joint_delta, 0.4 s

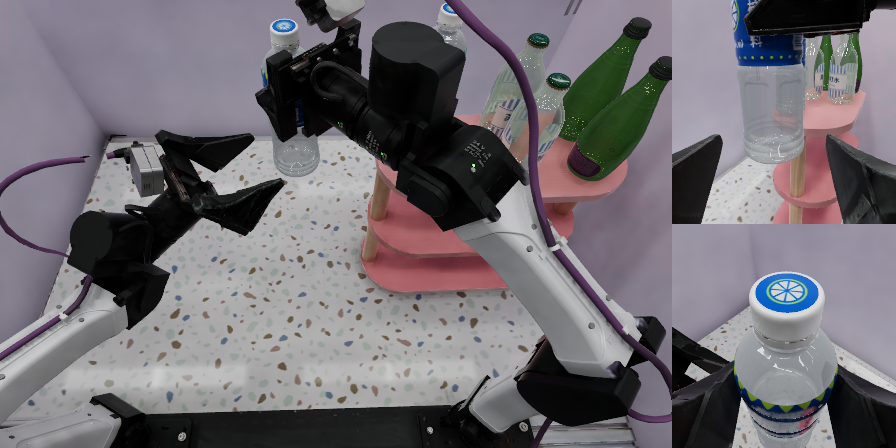R joints 45 90 118 -29 4 -1, 329 6 520, 76 65 -3, 65 -76 0, 59. L joints -29 69 45 57 27 -16, 288 49 426, 43 -76 49, -87 -50 0, 86. Camera -84 -36 838, 55 -3 -84, -4 -100 2

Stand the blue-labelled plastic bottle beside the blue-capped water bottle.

R502495496497502500459 L499501499502498501500
